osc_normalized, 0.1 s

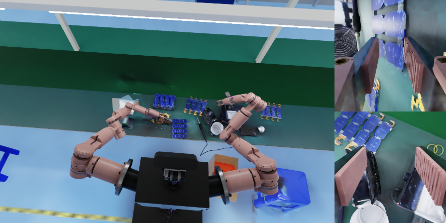R 551 -313 237, 46 20 -87, 41 -91 1, 48. L 470 40 36, -9 -88 -47, -2 47 -88, 25. Camera -184 21 1362, 49 3 -87, 7 -100 1

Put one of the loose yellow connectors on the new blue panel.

[0.000, 0.000, 0.000, 0.000, 0.000, 0.000, -0.19, 0.023, 0.007, 0.021, 0.000, 0.000, 0.000, 0.37]
